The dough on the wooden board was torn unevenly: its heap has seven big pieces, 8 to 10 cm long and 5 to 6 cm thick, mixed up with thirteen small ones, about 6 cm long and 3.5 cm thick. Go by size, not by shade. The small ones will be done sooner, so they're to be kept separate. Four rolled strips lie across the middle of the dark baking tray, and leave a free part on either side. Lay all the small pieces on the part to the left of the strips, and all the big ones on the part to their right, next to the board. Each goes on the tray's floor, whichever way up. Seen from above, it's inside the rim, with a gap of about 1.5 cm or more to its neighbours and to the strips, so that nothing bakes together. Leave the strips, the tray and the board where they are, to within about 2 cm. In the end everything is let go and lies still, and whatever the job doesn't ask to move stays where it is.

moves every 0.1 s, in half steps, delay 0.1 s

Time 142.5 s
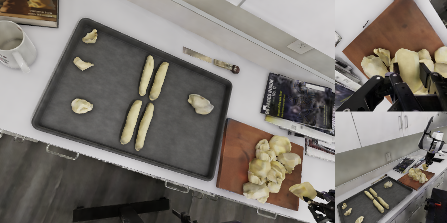C568 R667643225514596525419526447034e577510167

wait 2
R492468494
R482436488501502503490
R453434498499512512490
R427444509499522519490
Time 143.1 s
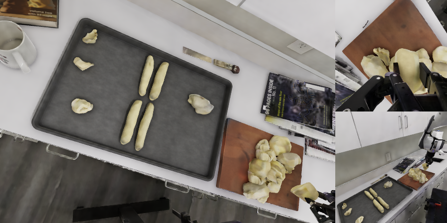C568 R665639224513597523418523448034e575509164

R422464516499524519490
R417488524497528519490
R416504528496530521490
R429510527494526520490
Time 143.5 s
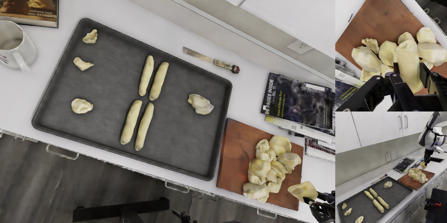C568 R653635227505598520409513460034e570506158

R428514532494528520490
R426514535491530521490
R435512533492526519490
R431514536491528518490
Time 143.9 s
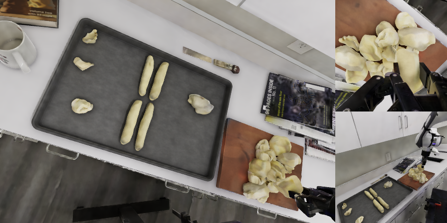C568 R641637231497599516404501473034e569506158

R427516538489530519490
R436514534491526518490
R432516537489528517490
R430520540488530518490
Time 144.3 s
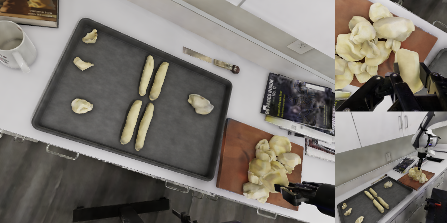C568 R630639235489599511401491487034e568506160

R437520540489528517490
R432522544488530518490
R429524549487532520490
R437522547488528518490
